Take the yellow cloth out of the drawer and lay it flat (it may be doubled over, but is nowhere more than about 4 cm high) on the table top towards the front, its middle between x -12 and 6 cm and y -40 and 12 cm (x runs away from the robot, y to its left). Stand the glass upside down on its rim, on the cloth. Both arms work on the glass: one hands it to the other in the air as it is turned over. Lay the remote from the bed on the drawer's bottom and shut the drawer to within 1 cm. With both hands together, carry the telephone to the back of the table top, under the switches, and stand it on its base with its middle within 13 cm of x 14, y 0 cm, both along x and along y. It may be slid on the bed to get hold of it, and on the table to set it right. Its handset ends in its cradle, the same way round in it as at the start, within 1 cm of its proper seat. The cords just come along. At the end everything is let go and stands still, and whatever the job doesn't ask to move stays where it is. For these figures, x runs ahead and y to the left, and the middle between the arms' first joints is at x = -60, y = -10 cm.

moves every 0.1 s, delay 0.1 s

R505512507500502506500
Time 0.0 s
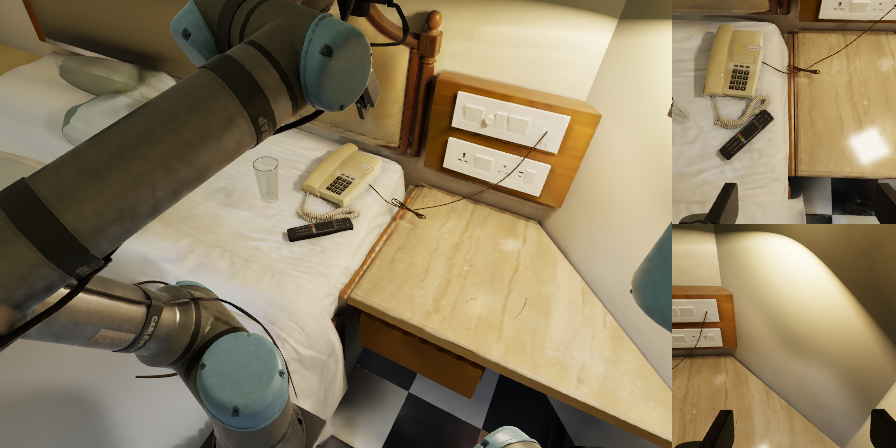C543 R592554335555556563579490440087 L500594418523588542588500452088

R511524514500504512500
R516543524499508521500
R518552528498511525500
R515561531497513527500
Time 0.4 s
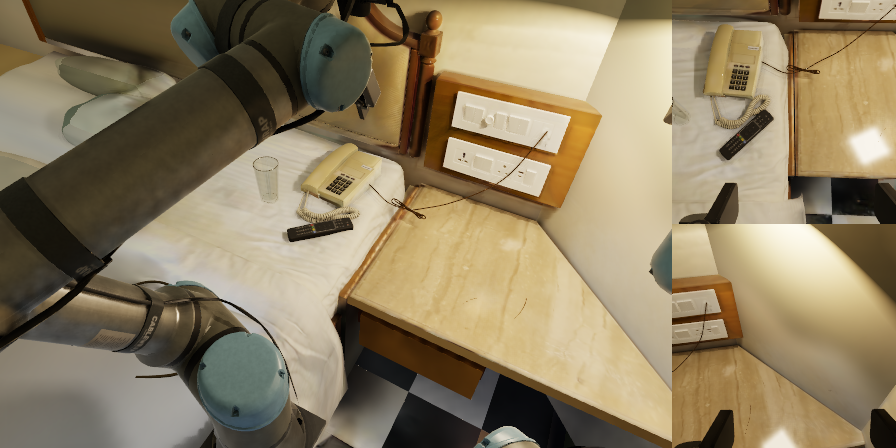C543 R596564340548565559576503435087 L500594418523588542588500452088

R513562529496514526500
R506565526494514525500
R504566524493515524500
R499568520492516522500
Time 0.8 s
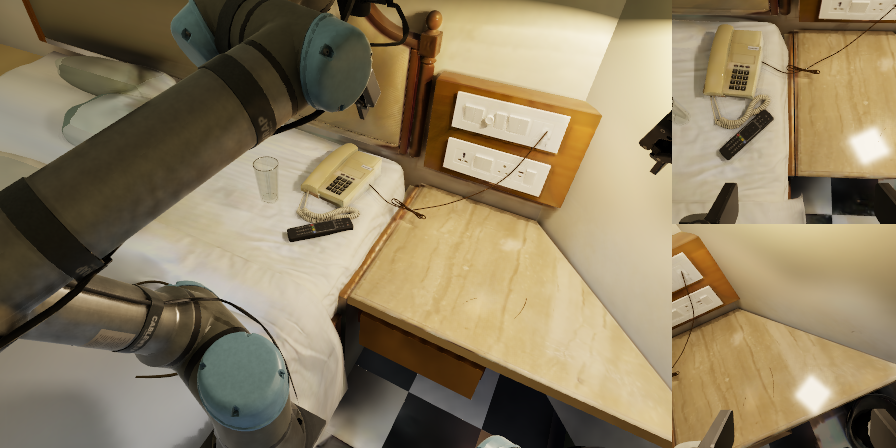C543 R600586350534581548559521422087 L500594418523588542588500452088

R496568518491517521500
R492567514489518519500
R489567511488518519500
R485568506487518517500
